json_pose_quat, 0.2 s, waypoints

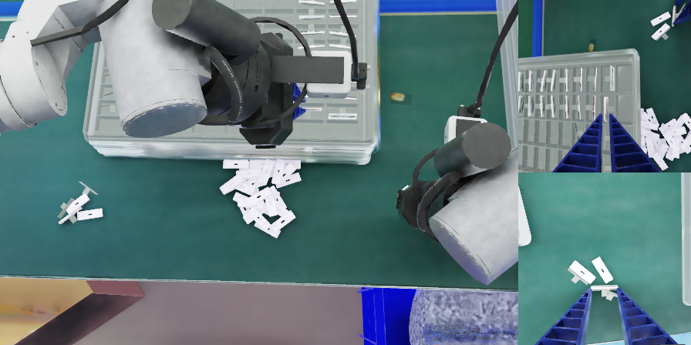R 295 -379 21, 21 -2 -98, -12 -99 0, 35. L 415 -199 106, 18 -46 -87, -98 0 -20, 11. Camera 171 -204 715, 25 9 -97, 3 -100 -8
{"right": {"position": [0.295, -0.379, 0.021], "rotation": [0.005, 0.993, -0.059, 0.105], "gripper": 0.035}, "left": {"position": [0.415, -0.199, 0.106], "rotation": [0.098, 0.666, -0.700, 0.239], "gripper": 0.011}}

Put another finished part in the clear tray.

{"right": {"position": [0.300, -0.373, 0.038], "rotation": [0.006, 0.993, -0.059, 0.106], "gripper": 0.029}, "left": {"position": [0.404, -0.174, 0.118], "rotation": [0.100, 0.686, -0.681, 0.234], "gripper": 0.010}}
